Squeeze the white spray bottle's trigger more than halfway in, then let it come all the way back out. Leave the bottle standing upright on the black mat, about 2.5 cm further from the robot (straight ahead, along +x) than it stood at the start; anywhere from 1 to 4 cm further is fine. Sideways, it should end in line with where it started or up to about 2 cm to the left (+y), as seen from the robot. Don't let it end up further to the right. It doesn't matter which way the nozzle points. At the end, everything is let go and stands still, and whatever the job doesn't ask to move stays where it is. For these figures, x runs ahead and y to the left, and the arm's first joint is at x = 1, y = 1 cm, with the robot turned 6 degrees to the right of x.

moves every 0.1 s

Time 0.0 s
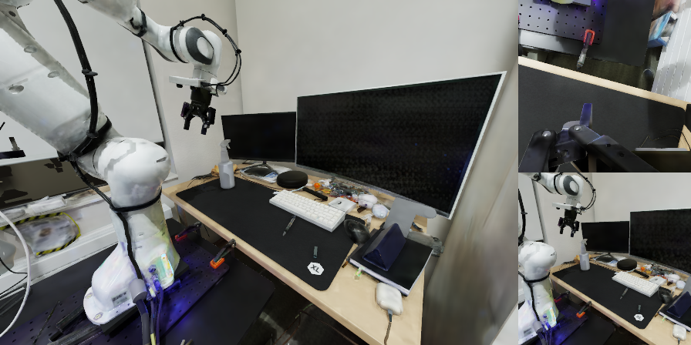C520 R434524427470594483413480546088e406450330

R507500509498507504500
R513501518496514508500
R522501530494520512500
R528501540493522514500
R525500536494518511500
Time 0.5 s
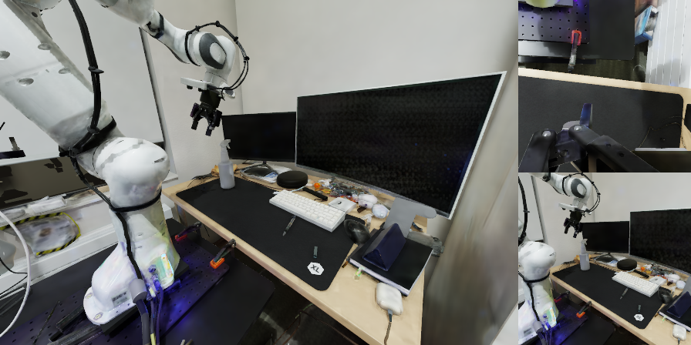C520 R439526433459590486424475560088e411448337

R525500539493517511500
R524499540493519512500
R519496533494516510500
R521496535494517511500
R523497537493518512500
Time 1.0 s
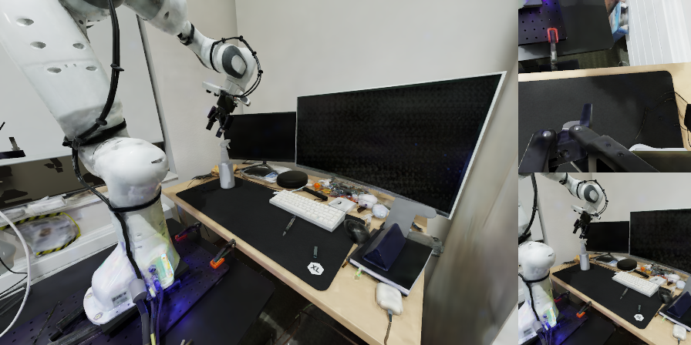C520 R447528445446584491442471576088e421447352

R519496531494515511500
R521498533493516511500
R522499537492518512500
R518497531493515511500
R520499534493516512500
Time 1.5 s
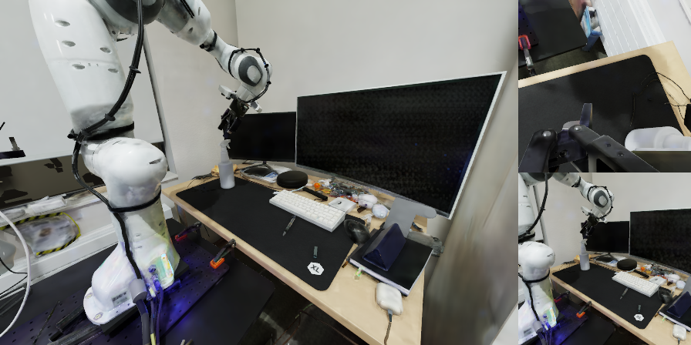C520 R454530457436576498462470588088e430449364

R521501537493517513500
R518499531494515511500
R519502534493516511500
R520503537493517512500
R516501532494514511500
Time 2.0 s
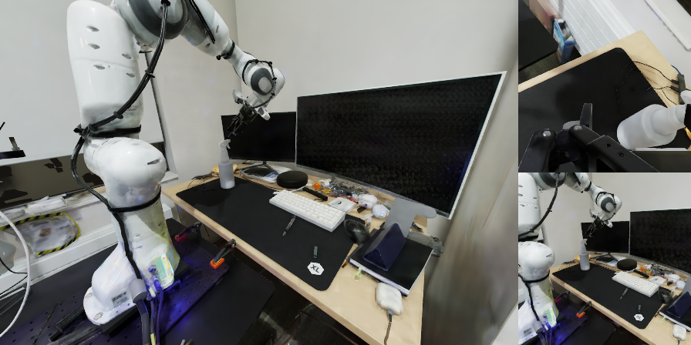C520 R460533469427568508484472595088e438453374

R517505535494516511500
R517508538493518512500
R514506532494515510500
R514511536494516510500
R514515541494518511500
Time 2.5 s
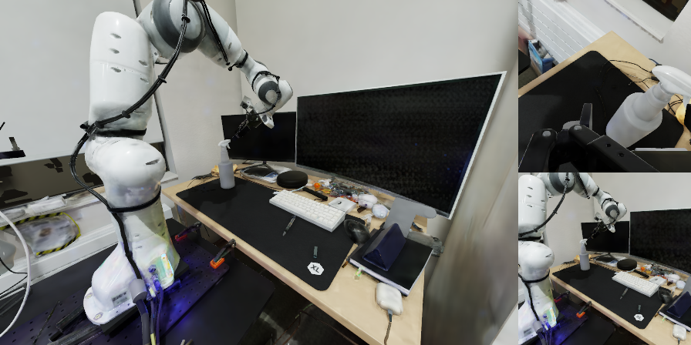C520 R464536478422560517503477597088e444458381

R512512535495516509500
R509517535494517510500
R506519534494517510500
R504517531494516509500
R500517527495516509500
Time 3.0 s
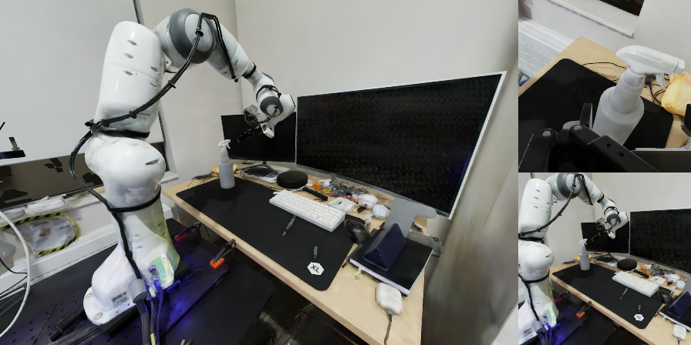C520 R466544491420551531527485595088e448462387

R496515523495515508500
R493514519495513507500
R492511514496512506500
R493509512496510505500
R494507509496511506500
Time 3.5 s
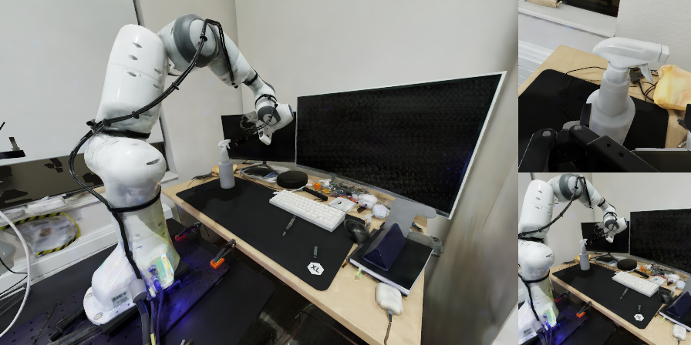C520 R465549496421547539540491591088e449464389

R494506508496512506500
R494506507496513507500
R493506506495513507500
R493503504496511506500
R494499502497508503500
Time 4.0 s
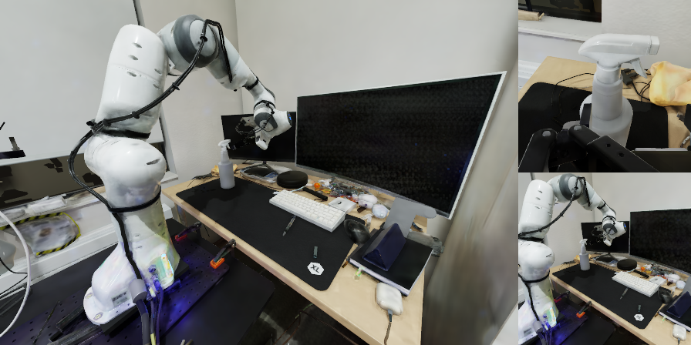C520 R463553498422542546550498586088e449464389

R495496501498505502500
R496494501498504501500
R497493501498504501500
R497494501499504501500
R497495500
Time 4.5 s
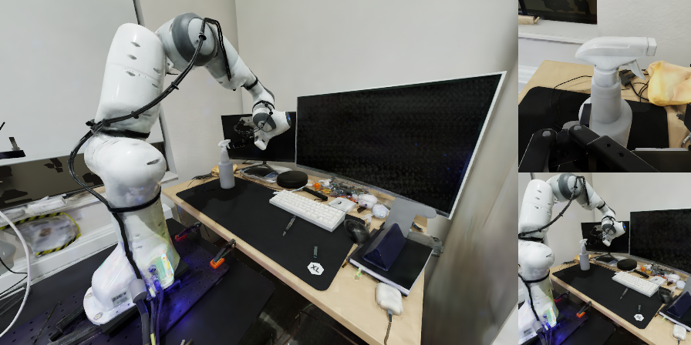C520 R463553499423542548553500585088e448463388

R497497499
R499499499
hold
hold
hold
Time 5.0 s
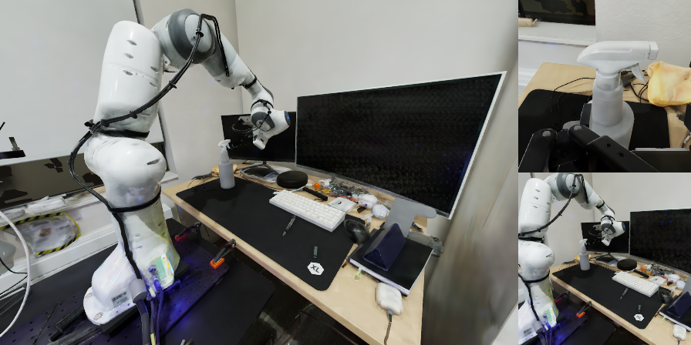C520 R462552498424542549554500584088e447462387

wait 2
R489501501
R478501502500501500500
R475503503
R476504504
R475508509
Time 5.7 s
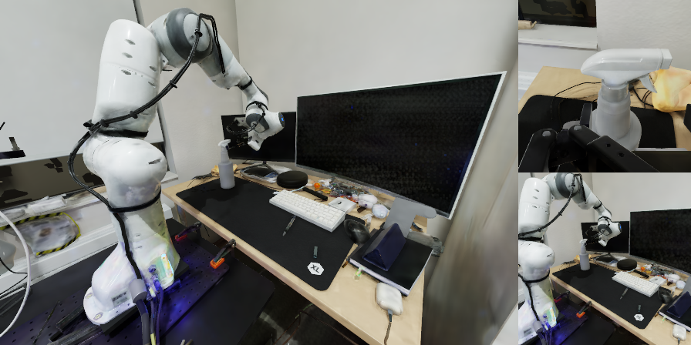C520 R455553500424542550555501583088e445461387

R473512514
R471515516
R471516517
R481513512
R486513512
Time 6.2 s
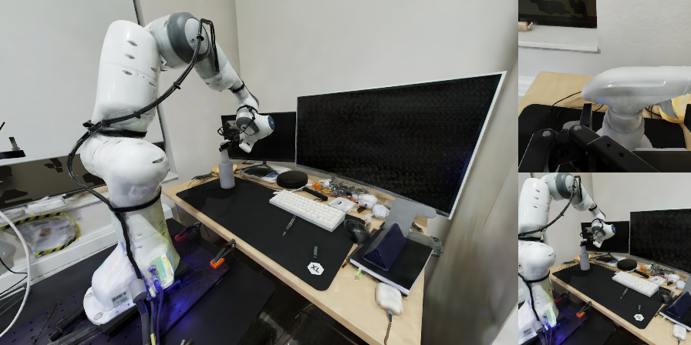C520 R445557505424542550556502583088e442461389

R489512511
R492510510
R494509508
R497507506
R500505504
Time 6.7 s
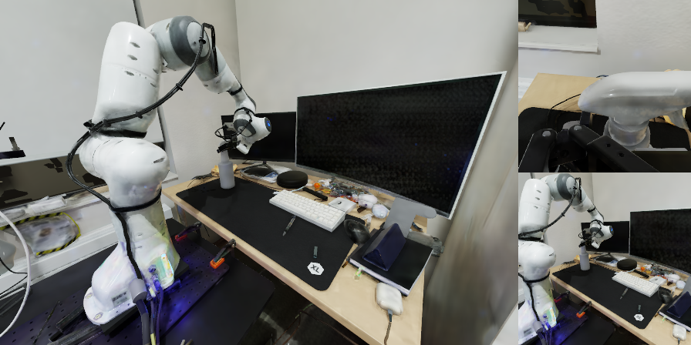C520 R442559507425542550556502583088e442462390

R501504504
R502503503502499499490
R502503503502499499490
R503502502501499499481
R503500502501500499488
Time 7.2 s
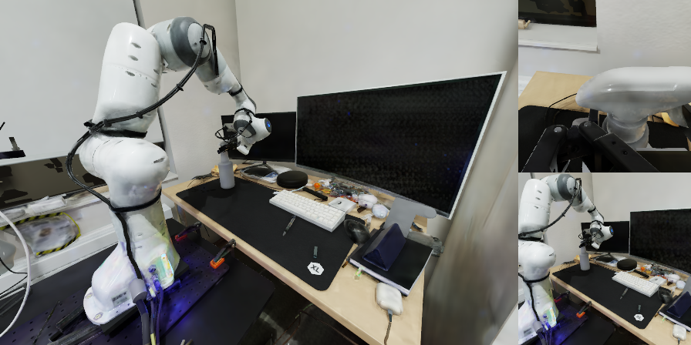C520 R442560508425542550556501583073e442462391

R503497500499500501489
R503494498497500502500
R503494496493500504500
R502493494490500507500
R502493492486499510494
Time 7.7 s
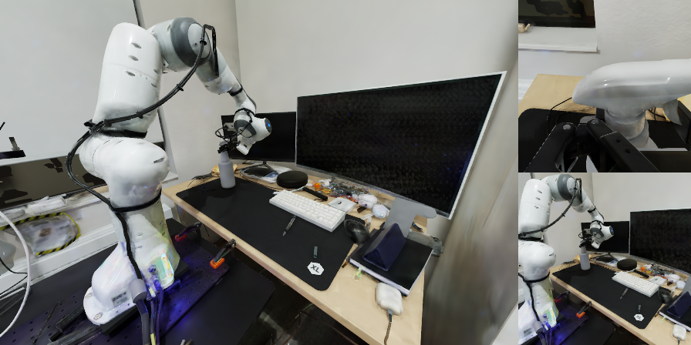C520 R442560508425542550557504582066e442462391

R501493490483498512494
R501493489482498513488
R501493489481498513492
R502493491485497510481
R502492493490497506487
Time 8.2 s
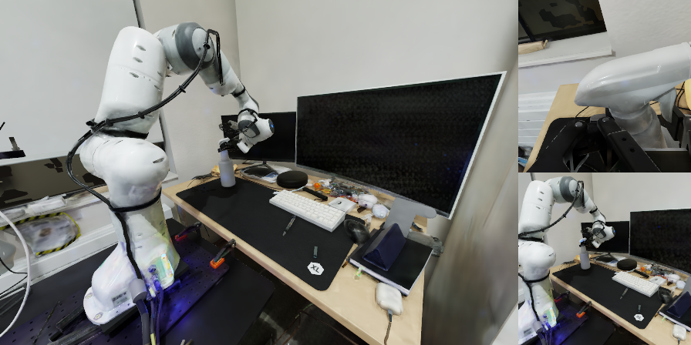C520 R441559506419541543555526579051e444464393

R502492494493497504489
R502492494495497503492
R502493493496497502492
R502493493496497502492
R502493492496497502490
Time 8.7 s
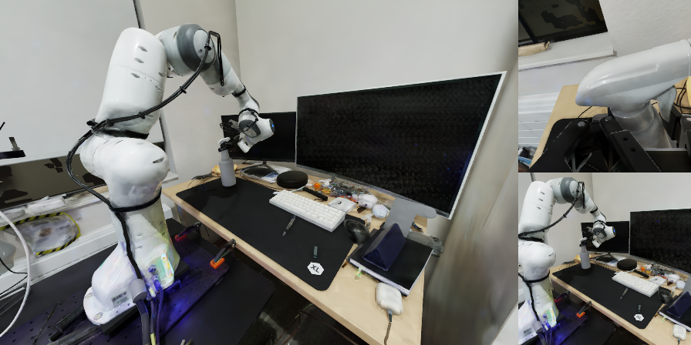C520 R441559506419540542555529579047e444465393

R502493493496498502490
R502494494497498502490
R501496496
R500498498
hold
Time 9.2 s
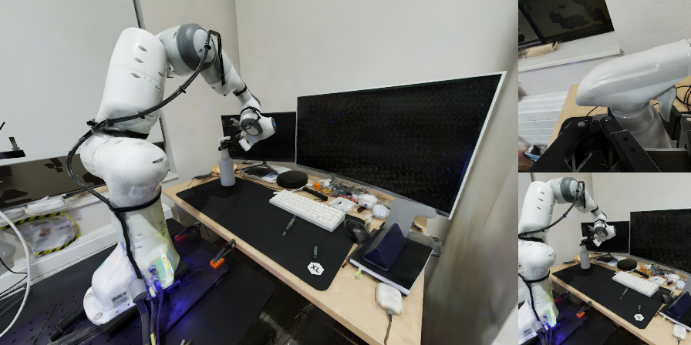C520 R442557504417540539552532579047e445465393

hold
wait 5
R500501509506500496490
R501501518512500492490
R502501525515500489514
R502501529516501489500
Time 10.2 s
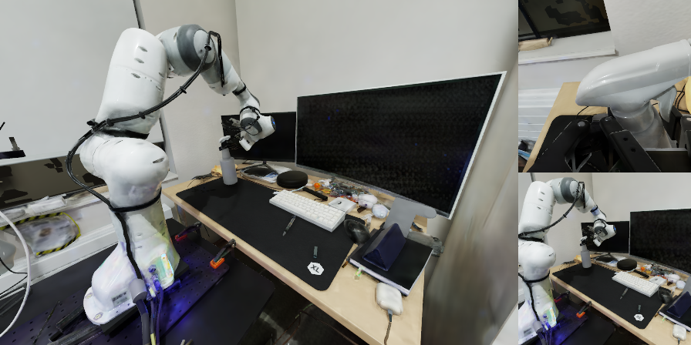C520 R443557507419542541553523582052e444465394

R501501528515502490500
R501502523513502491500
R502503519512502492500
R502505514509502494500
R502506509507503496500
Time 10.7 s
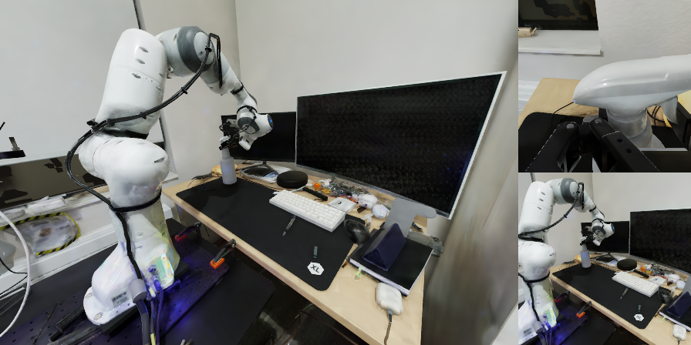C520 R443557513422543545553509584062e443465395

R502508507505503498504
R501510505504503498500
R501511504504503498500
R501512504503503498500
R500509504503503498500
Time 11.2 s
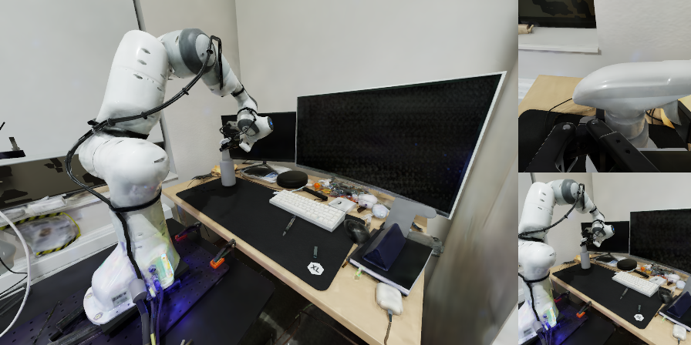C520 R443559513422543546553507584066e444466396

R500507504503503499500
R500504504503503499500
R500503504503503498500
R500502504503503498500
R500502504503503498500
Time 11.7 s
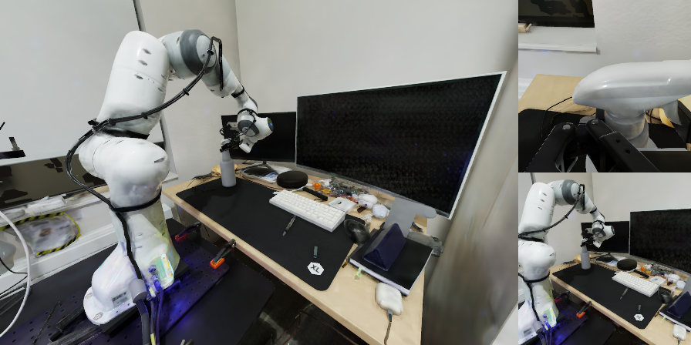C520 R443560514423543547554506584066e444466396

R499502502502502499500
R499502499
R499501498
R500501498
R500501498
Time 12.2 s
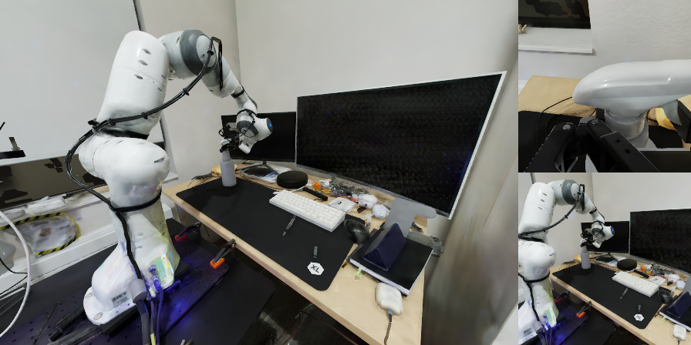C520 R443560515423542548555505583066e444466396

R500501498
R500501498
R500501498
R501501498
R501501499
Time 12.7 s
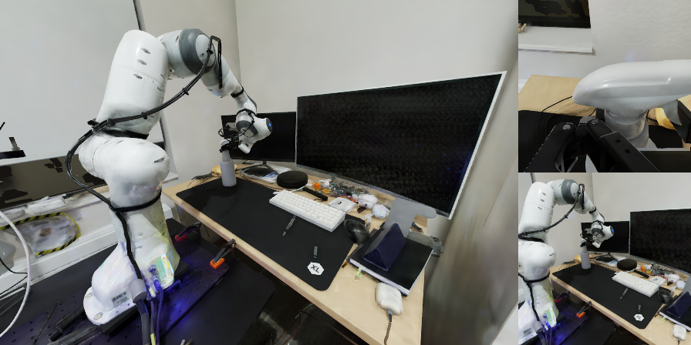C520 R443560514424543549555504583066e444466396

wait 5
R500500499500500500507
R500500499500500500507
R501499499500500500520
R501497499500500500515
R506493497500499500513
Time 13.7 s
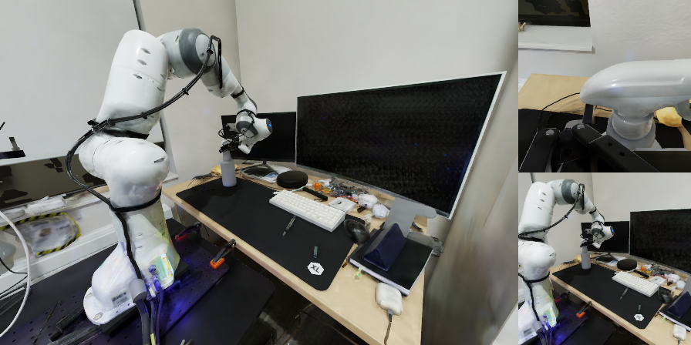C520 R443561514424543549556505583087e444466395

R510490494
R520483487
R528477481
R527476480
R529467478
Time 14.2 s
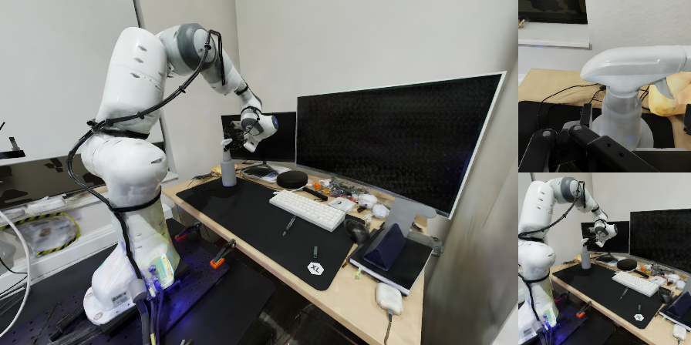C520 R452558510425544550557503582088e445464392

R528461477
R523451481
R517444485
R509455491
R502471495498498502500
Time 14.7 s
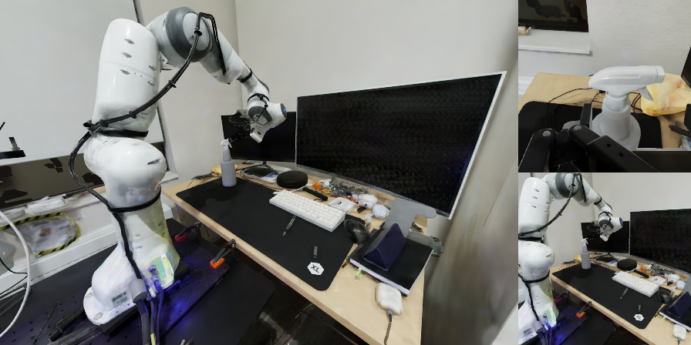C520 R460543504425543551557501582088e445461386

R499485497497498502500
R498494498497498502500
R498496498497498502500
R498495498497498502500
R499495499498499502500
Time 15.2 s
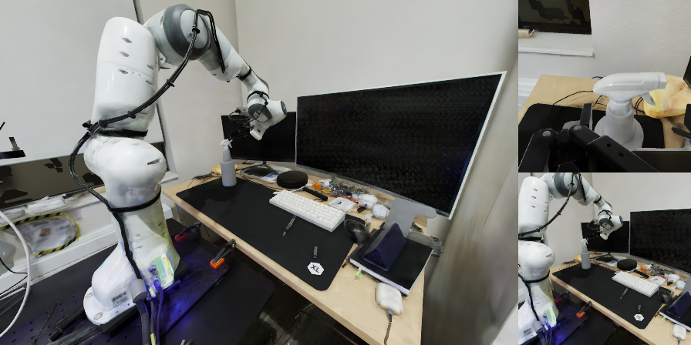C520 R459542503424543549556503583088e444460385

R501496501
R501498502
R501499502
hold
R500502502
